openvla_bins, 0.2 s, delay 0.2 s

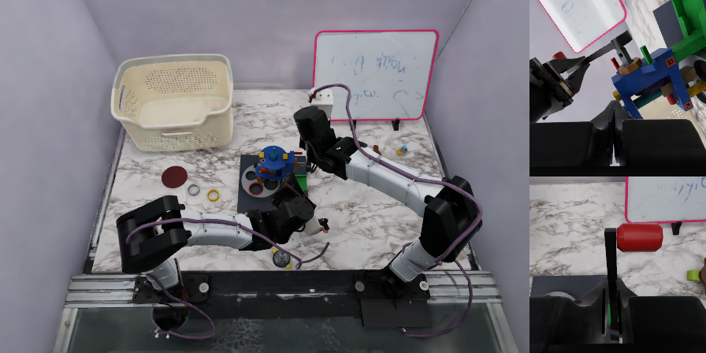R 130 -128 915, 3 -55 83, 100 1 -3, 10. L 77 3 879, 39 -57 72, -49 54 69, 0. Camera 940, 1 -49 -87

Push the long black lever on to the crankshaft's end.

128 128 128 127 128 127 0 128 128 128 128 128 128 0
